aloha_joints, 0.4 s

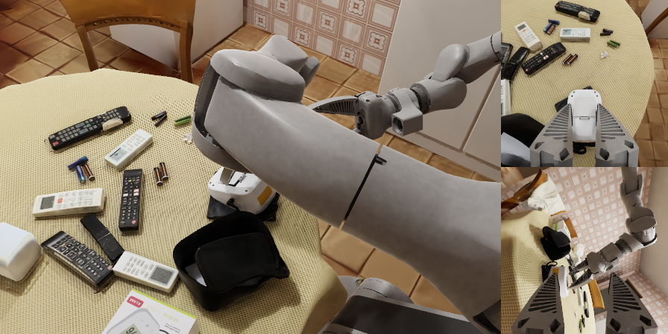R joints -24 -71 -93 -79 -35 52 -48, 454 -117 161, 40 92 -1, 35 -14 93, 119. L joints -28 13 122 -86 -168 2 59, 574 7 75, 31 7 -95, 15 -99 -2, 60. Camera 90 507 865, 44 -50 -75, -75 -66 0
[-0.480, 0.229, 2.131, -1.502, -2.925, 0.040, 1.032, 0.50, -0.414, -1.238, -1.624, -1.386, -0.615, 0.910, -0.832, 0.99]

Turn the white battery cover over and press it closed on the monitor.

[-0.494, 0.240, 2.127, -1.519, -2.930, 0.041, 1.040, 0.26, -0.414, -1.238, -1.624, -1.386, -0.615, 0.910, -0.832, 1.00]
